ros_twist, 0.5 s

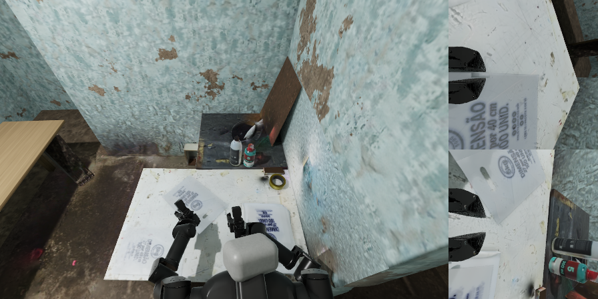R 469 5 169, 76 8 -64, 11 -99 1, 24. L 572 379 20, 53 54 -65, 71 -70 -1, 9. Camera -59 78 1353, 67 -3 -75, -5 -100 0

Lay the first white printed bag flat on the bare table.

right_twist: {linear: {x: 0.001, y: -0.001, z: 0.001}, angular: {x: 0.00, y: 0.00, z: -0.01}}
right_gripper: {position: 0.025}
left_twist: {linear: {x: -0.005, y: 0.052, z: 0.000}, angular: {x: 0.01, y: -0.01, z: 0.25}}
left_gripper: {position: 0.000}
